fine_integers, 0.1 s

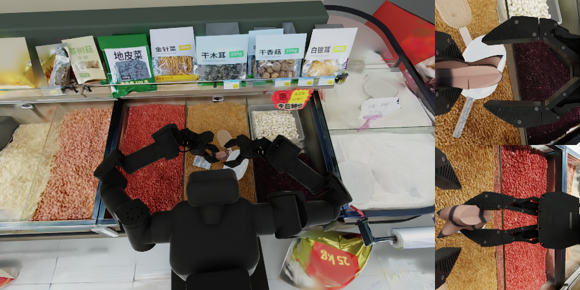R 389 -79 217, 21 71 -67, 98 -16 14, 83. L 400 -40 191, 1 -59 -81, -97 19 -15, 32. Camera -195 -9 1281, 52 -3 -85, -8 -100 -1
38858,-7883,21727,-18851,-17095,-9574,8270,39959,-3960,19131,16484,-21103,6906,3248

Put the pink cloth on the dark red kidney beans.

38972,-7785,21734,-18828,-17108,-9573,4186,39947,-3970,19109,16484,-21104,6909,0
